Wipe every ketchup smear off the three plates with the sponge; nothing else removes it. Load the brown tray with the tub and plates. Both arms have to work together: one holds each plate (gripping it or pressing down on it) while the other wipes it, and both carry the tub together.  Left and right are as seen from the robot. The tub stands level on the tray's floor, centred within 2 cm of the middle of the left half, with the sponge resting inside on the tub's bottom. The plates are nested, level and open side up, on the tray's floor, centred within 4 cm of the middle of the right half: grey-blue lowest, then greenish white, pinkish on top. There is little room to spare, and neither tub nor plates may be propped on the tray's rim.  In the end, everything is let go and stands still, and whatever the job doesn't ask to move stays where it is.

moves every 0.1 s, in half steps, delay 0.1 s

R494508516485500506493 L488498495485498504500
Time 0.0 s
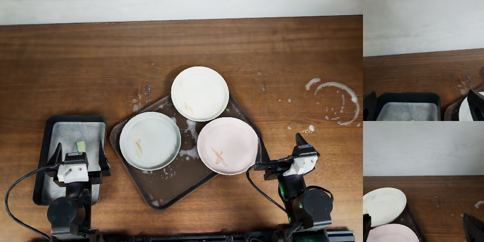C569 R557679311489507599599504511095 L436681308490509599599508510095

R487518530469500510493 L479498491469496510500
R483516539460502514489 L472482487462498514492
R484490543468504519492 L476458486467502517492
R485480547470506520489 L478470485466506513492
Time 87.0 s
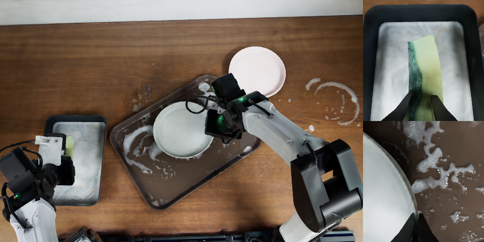C569 R523716326476597508596525487003 L418707304501581559600499499017

R547448546516492513497
R562446556518492512497
R542444557521494511497
R538460558521492511497
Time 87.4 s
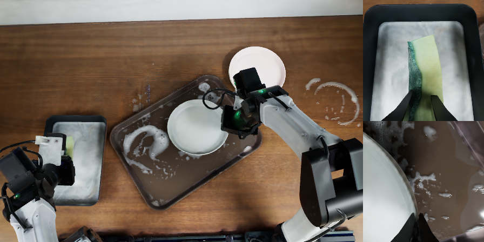C569 R533716328474596506596526488003 L418707304501581559600499499017

R539474554519492510497
R545482555517494510497
R536484551515494509497
R516492546515494509497
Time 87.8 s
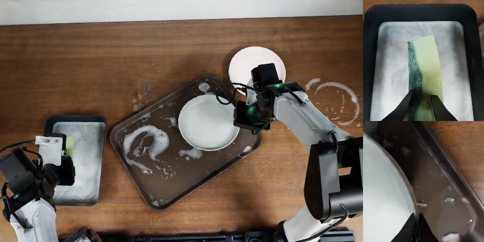C569 R541716331472596507596528491003 L418707304501581559600499499017

R503494543517496508497
R498498540517498508497
R498498532512500507497
R500502523508502506497
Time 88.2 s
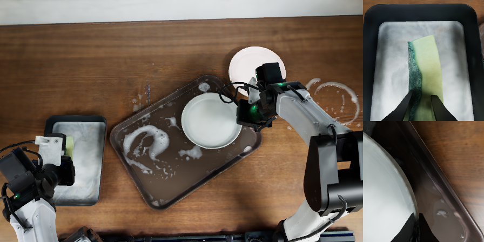C569 R543719334471595509595529494003 L418707304501581559600499499017

R501504520508502506497
R501504520510502506497
R503504520508502506497
R503502520508502506497
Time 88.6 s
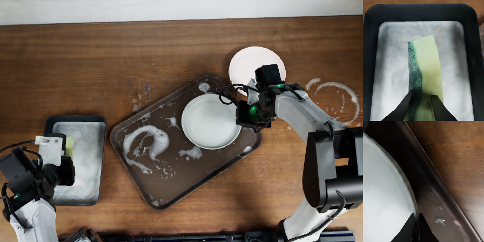C569 R543721335471595509595529495003 L418707304501581559600499499017

R501498520508502506497
R503496518507504504497
R504494515507504502497
R504494515507504502497
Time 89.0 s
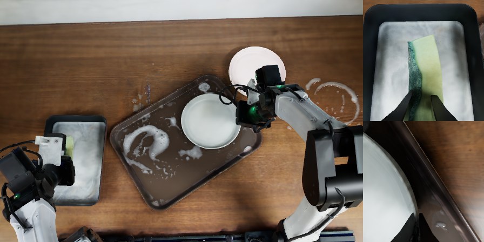C569 R542722335470595510595531496003 L418707304501581559600499499017

R504494515505504503497
R504494515505504503497
R503492514505504503497
R503492512505502503497
